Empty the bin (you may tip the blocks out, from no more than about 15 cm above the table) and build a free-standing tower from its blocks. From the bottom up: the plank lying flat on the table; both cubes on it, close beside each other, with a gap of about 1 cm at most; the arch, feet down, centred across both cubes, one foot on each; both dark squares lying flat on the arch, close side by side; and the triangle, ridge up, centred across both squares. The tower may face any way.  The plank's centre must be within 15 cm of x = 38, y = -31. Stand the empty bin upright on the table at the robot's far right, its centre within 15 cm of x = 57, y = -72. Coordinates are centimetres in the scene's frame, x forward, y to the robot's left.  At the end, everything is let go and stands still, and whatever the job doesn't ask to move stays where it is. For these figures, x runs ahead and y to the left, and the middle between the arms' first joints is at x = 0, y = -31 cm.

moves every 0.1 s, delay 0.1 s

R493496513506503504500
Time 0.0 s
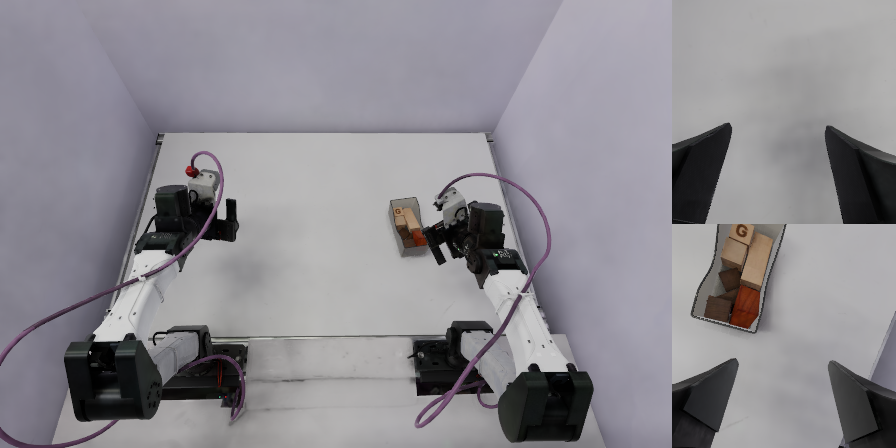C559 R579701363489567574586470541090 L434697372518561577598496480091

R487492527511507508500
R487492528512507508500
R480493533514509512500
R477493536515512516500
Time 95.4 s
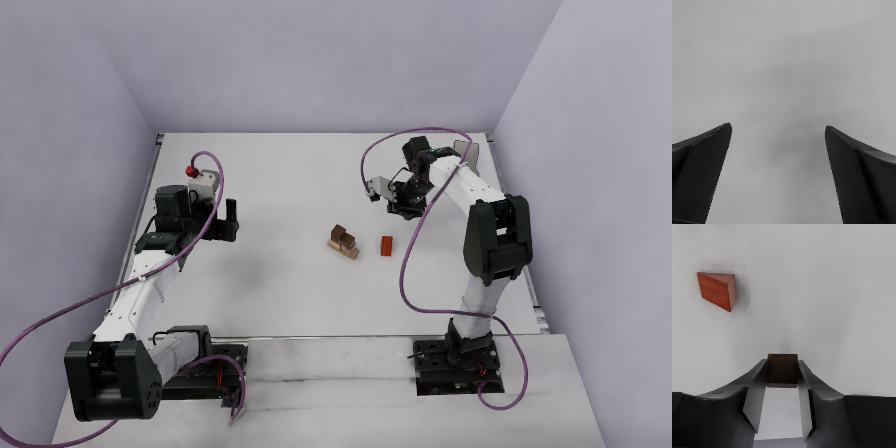C559 R555714387473596509498490599029 L434698372518561577598495480091

R464469495511510531490
R463470496511510531490
R463470497511509531490
R462470498512509531490
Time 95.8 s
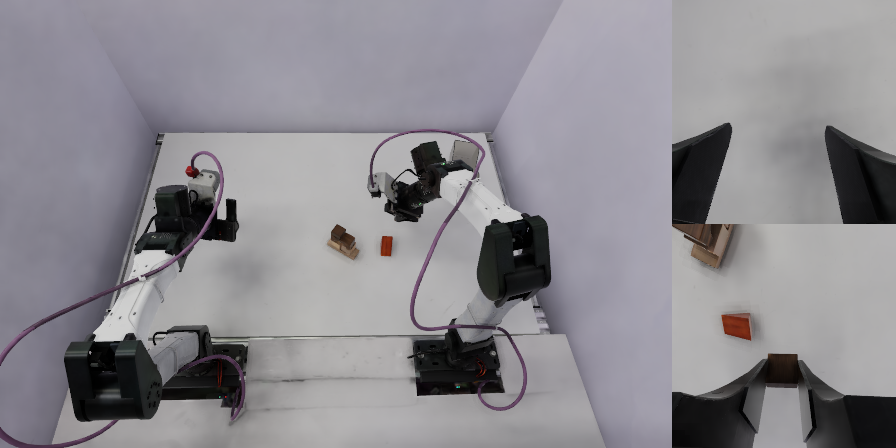C559 R546707383450584520512484598029 L434698372518561577598495480091

R461470498513509532490
R461469498513509532490
R460466499514508532490
R459465498514508532490
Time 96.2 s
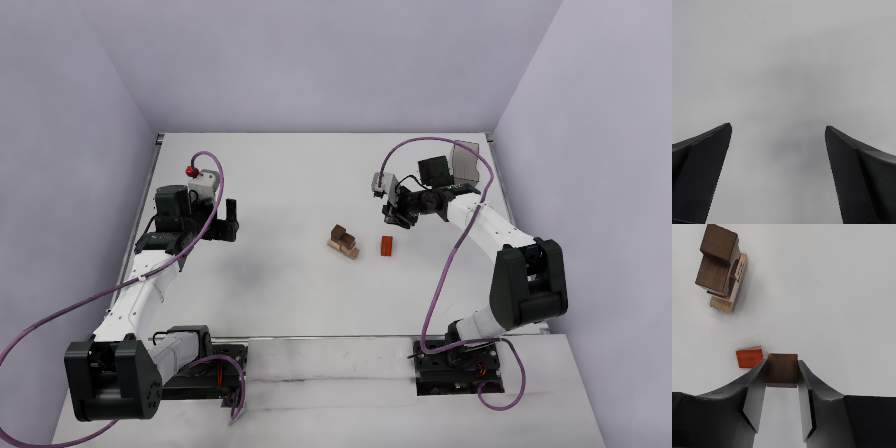C559 R539704379434568532527481594029 L434698372518561577598495480091

R460466496514508532490
R462466495514508533490
R463463496515509533490
R464462496515509534490
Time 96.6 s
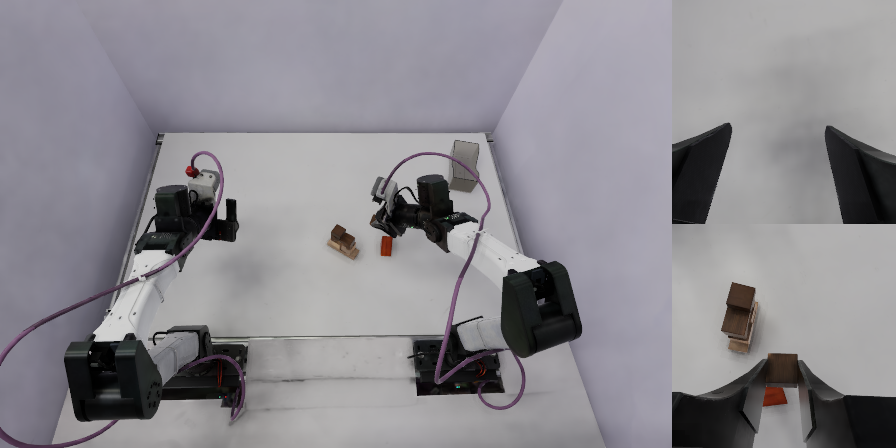C559 R530702375424548543539483590029 L434698372518561577598495480091

R466461496515509533490
R469470493512509533490
R473477492509509531490
R480481495507507526490
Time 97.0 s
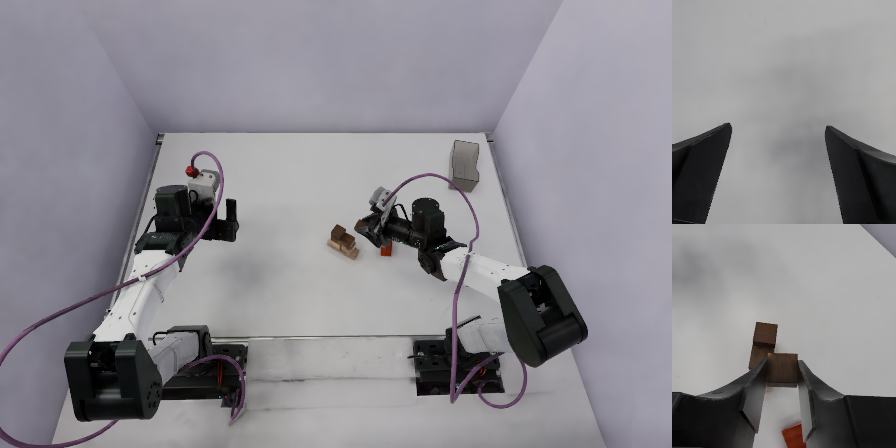C559 R520700370417526549548489587029 L434698372518561577598495480091

R487487500504506519490
R493487504504504514490
R495490503504503510490
R495497499502501507490
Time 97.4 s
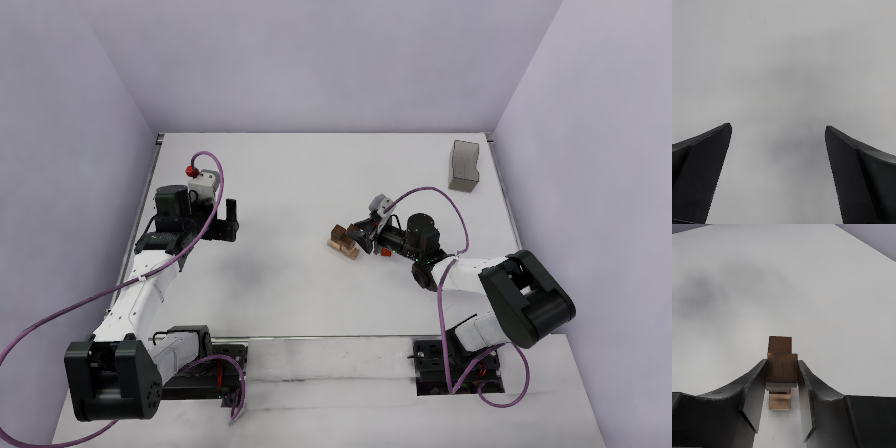C559 R516702369416516553553497585029 L434698372518561577598495480091

R496500497502501506490
R496499497502500505490
R497498497502500505490
R498497499502501504490
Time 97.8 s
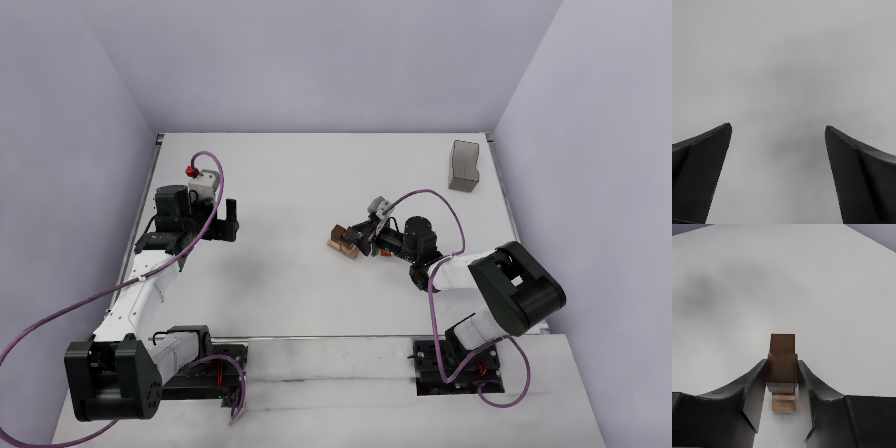C559 R515706368416516552553500585029 L434698372518561577598495480091

R499497499502501504490
R499498499502501503490
R499497499502501503490
R499494499503501503490
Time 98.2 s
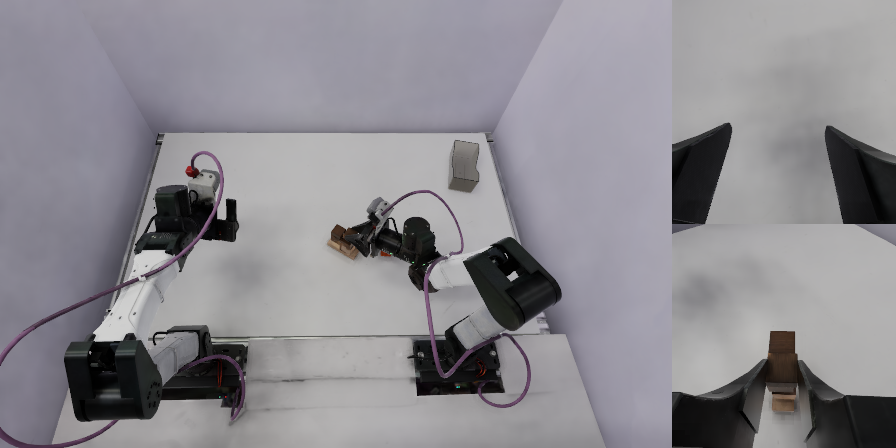C559 R515707369416517552553501585029 L434698372518561577598495480091

R499492498503501504490
R499492498503500504490
R499492498503500504490
R499492498503500504490
R499492499503500503490
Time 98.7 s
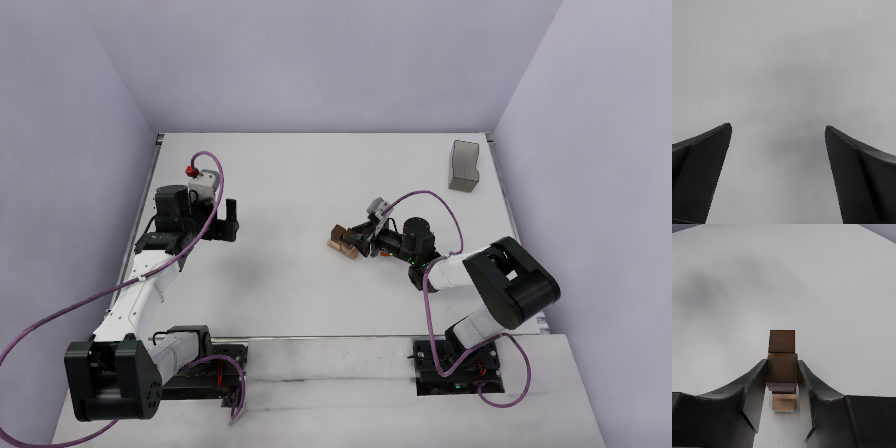C559 R515707369416517552553502585029 L434698372518561577598495480091

R499493500503500503490
R499494500502500502490
R500497500
hold
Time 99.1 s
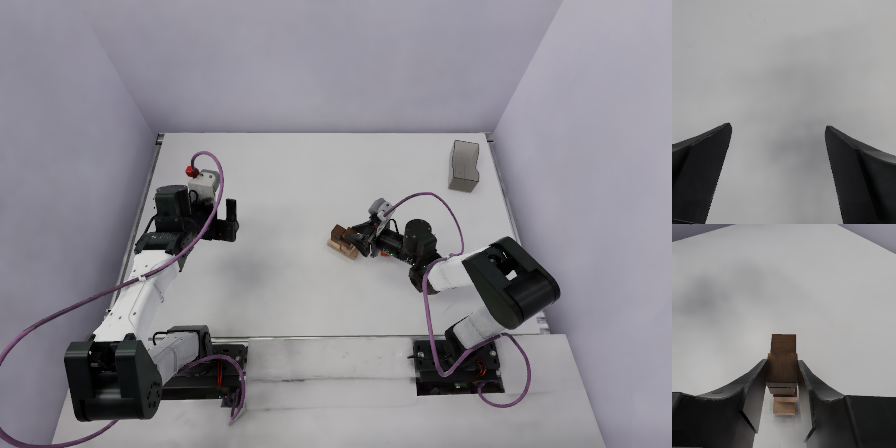C559 R515706368416513553553501585029 L434698372518561577598495480091

hold
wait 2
R500504499500500500490
R500507498501500502490
R500507499
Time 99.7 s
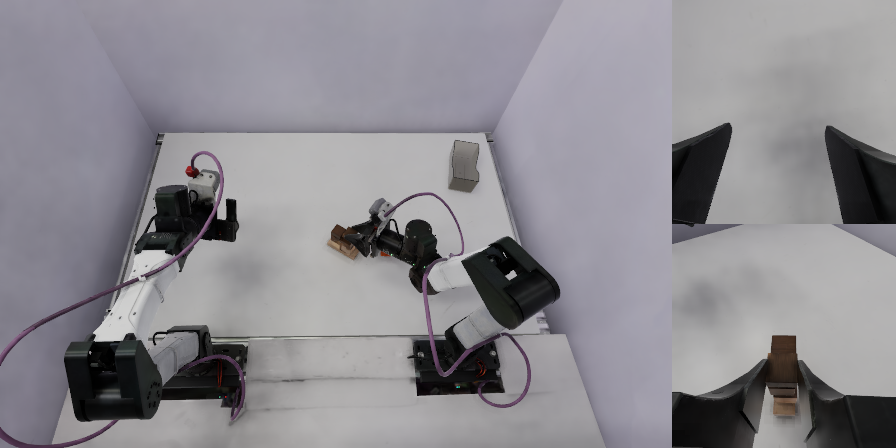C559 R515705368416513553553501585029 L434698372518561577598495480091

R498506500
R497500503502500502490
R496499504503500502490
R496502504
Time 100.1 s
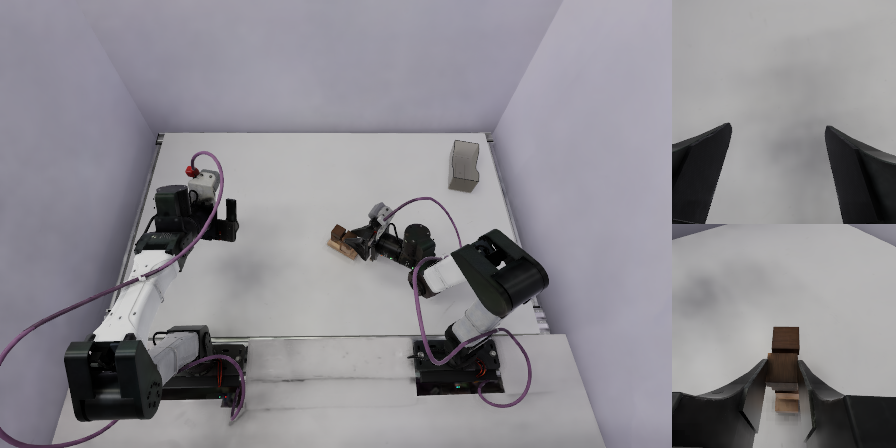C559 R515709368416513552553502585029 L434698372518561577598495480091

R497501504
R498498504
R499498503
R499498503
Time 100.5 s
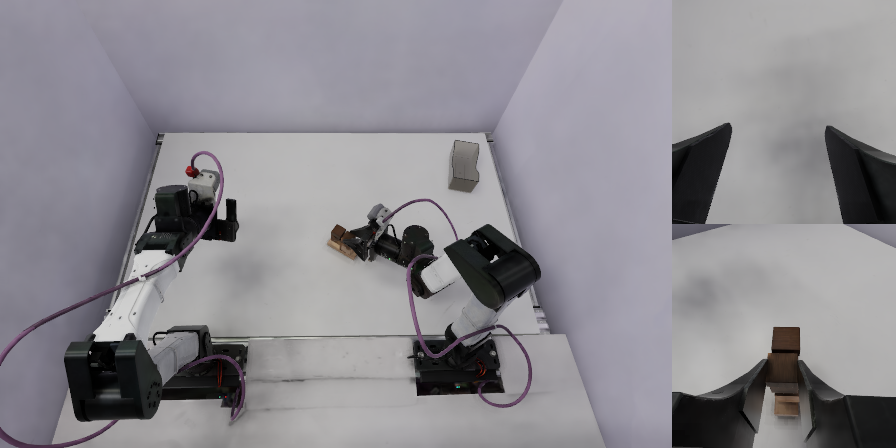C559 R514710368416512552553501585029 L434698372518561577598495480091

R499498503
R499498503
R499498502
R499498502
R499498502
R499498502
R499499501
hold
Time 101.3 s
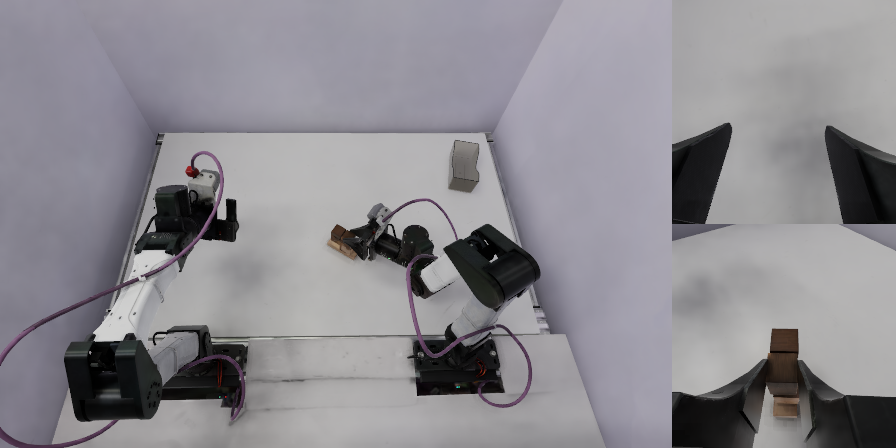C559 R514710368416511553553501585029 L434698372518561577598495480091

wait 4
R500499500500500500538
R500499500500500500538
R500498500500500500535
R500497500
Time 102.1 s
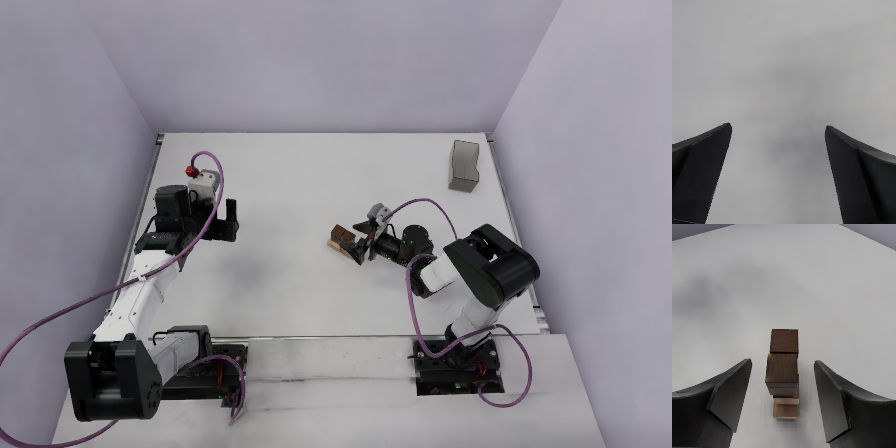C559 R514710368416511553553501585064 L434698372518561577598495480091

R503506498493502495500
R507515495486504491500
R511514492480506487500
R515511490476507485500
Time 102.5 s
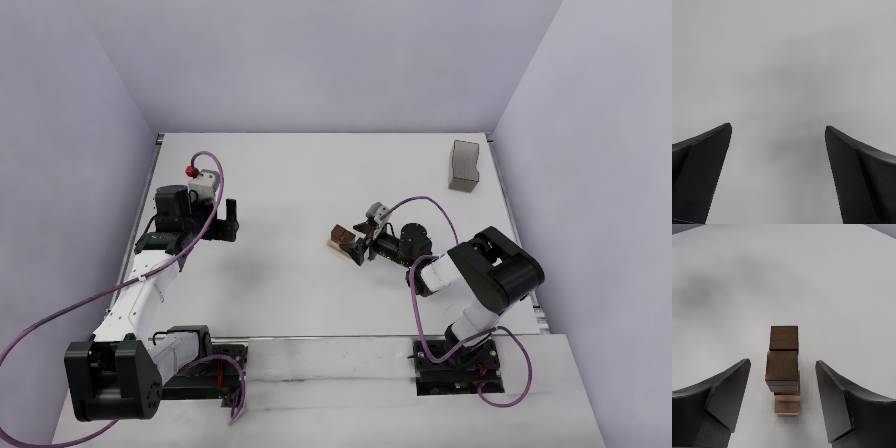C559 R514711368417517553555504584066 L434698372518561577598495480091

R518508489473508484500
R521509487470509483500
R524513486469510483500
R527514486469510483500
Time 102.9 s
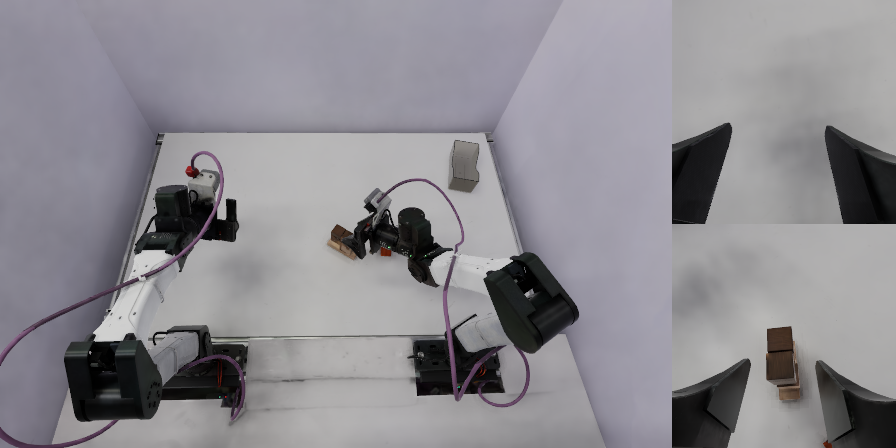C559 R516705369423533555561511578066 L434698372518561577598495480091

R529515486469510484500
R531512487470511484500
R532511488471511485512
R532511488471511485512
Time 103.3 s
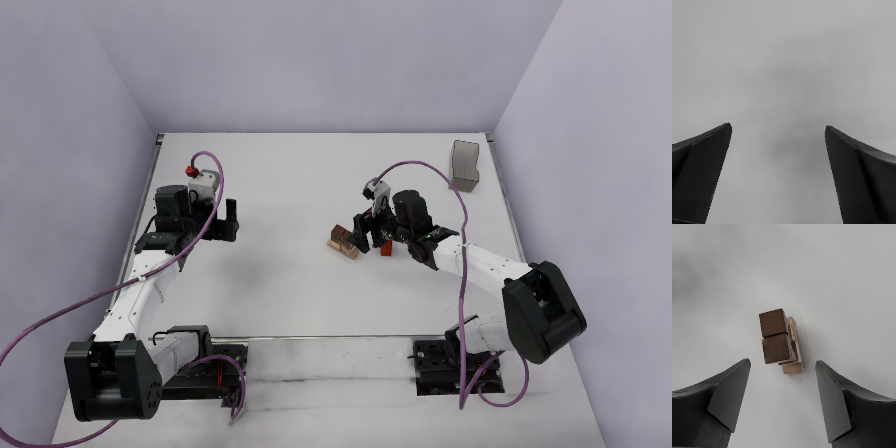C559 R520704369433554551569520569067 L434698372518561577598495480091

R531513487471511485509
R531517487470511484500
R531519485470511484500
R531517485470511485500
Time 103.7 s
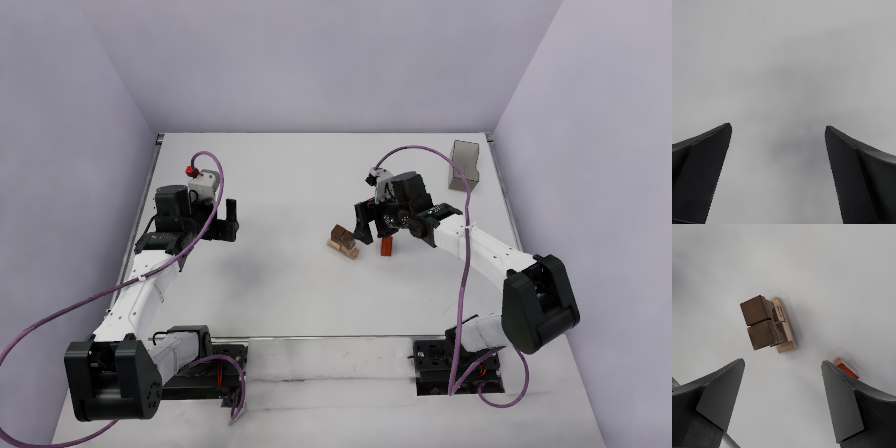C559 R526703370445571544578525557077 L434698372518561577598495480091

R530516485470511485500
R530514485470511485500
R529514484470511485500
R529514482470511485500
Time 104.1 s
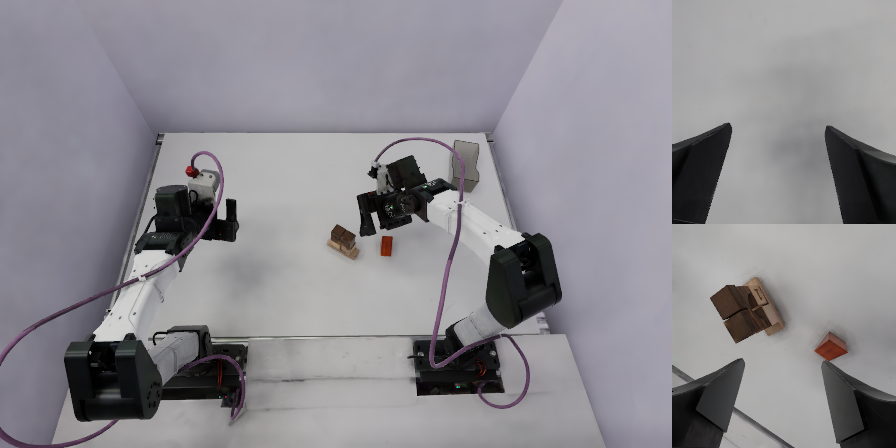C559 R531705371458585531586526543077 L434698372518561577598495480091

R529514481470511485500
R528513481470511485500
R527512481470511485500
R527511480470511486500
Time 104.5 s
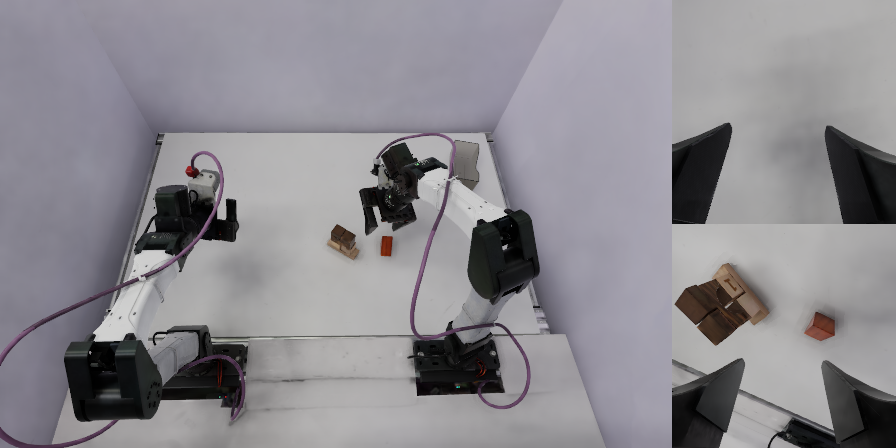C559 R536709373471595515593523529077 L434698372518561577598495480091

R526511479469511486500
R525511478469511485500
R523510478468511485500
R521510477468511485500
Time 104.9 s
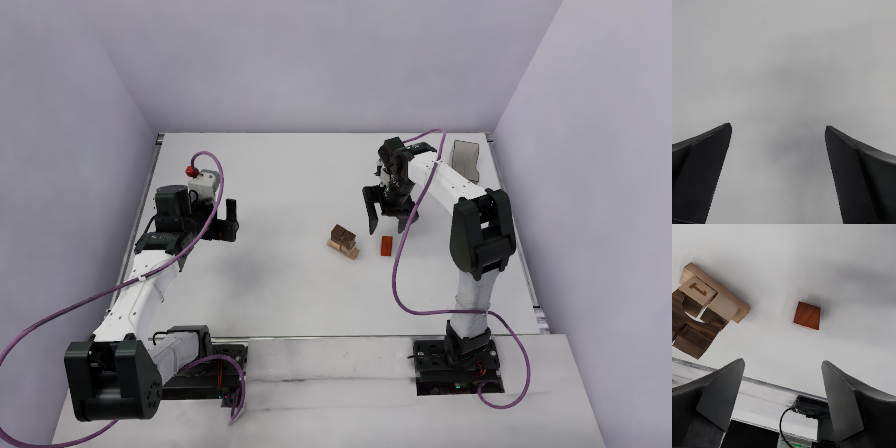C559 R540713374483598496597517515077 L434698372518561577598495480091

R520508476467511485500
R519507475467511485500
R514512480473510488500
R511514484480508491500
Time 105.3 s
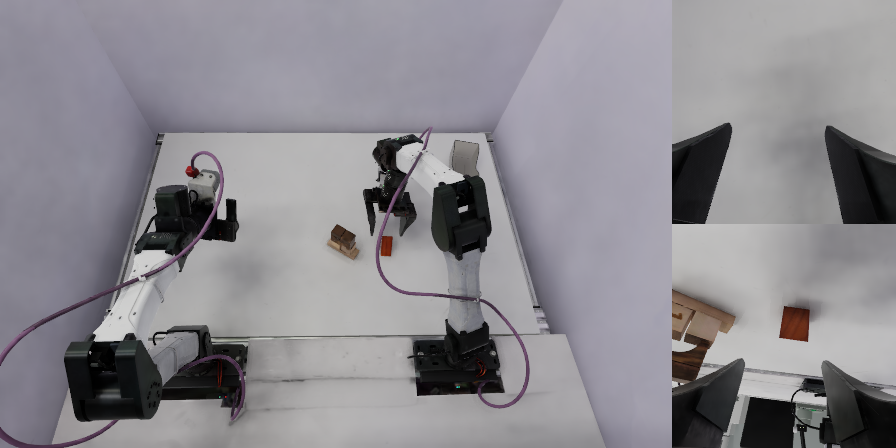C559 R541719375492597476600509503077 L434698372518561577598495480091

R508514488485507493500
R507510492489506495500
R506508491490504496500
R507508487491503496500
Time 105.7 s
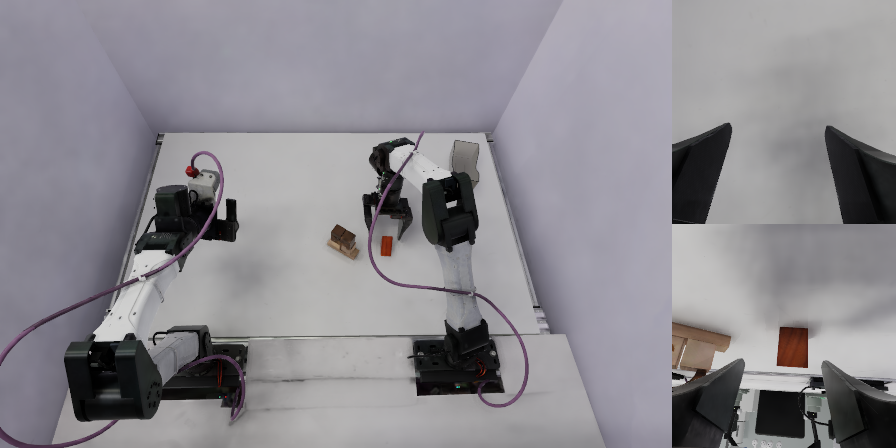C559 R541726376495595469600504497077 L434698372518561577598495480091

R508507486491502497500
R508507486492502497500
R508507484491502497500
R508509482490502497500
